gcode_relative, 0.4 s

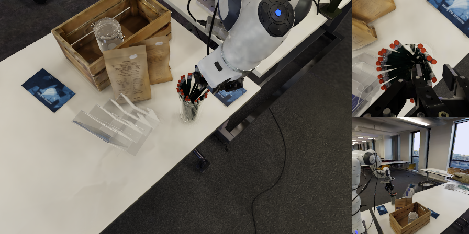R 436 276 179, 4 -29 -95, -62 74 -25, 36. Camera 789 527 827, -31 -34 -89, -74 67 1

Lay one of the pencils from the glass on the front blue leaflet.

G91 G1 X-0.5 Y-0.1 Z-0.6 A0.0 B0.0 C0.0 S0.0
